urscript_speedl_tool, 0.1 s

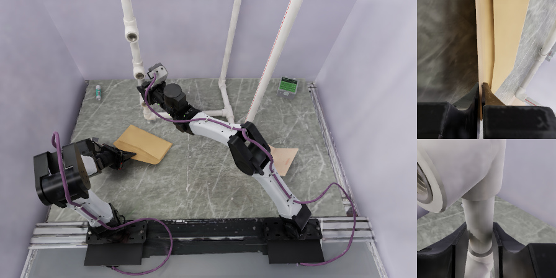R -231 701 657, -72 -9 69, 69 5 73, 25. L -294 916 480, 39 61 68, 27 -79 55, 2. Camera 944, 2 85 52, 100 -2 0

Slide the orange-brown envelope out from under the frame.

speedl(in_tool([0.000, 0.000, 0.000, 0.00, 0.00, 0.00]), a=5) # right
rq_move(255) # right
speedl(in_tool([0.000, 0.000, 0.000, 0.00, 0.00, 0.00]), a=5) # left
rq_move(255) # left
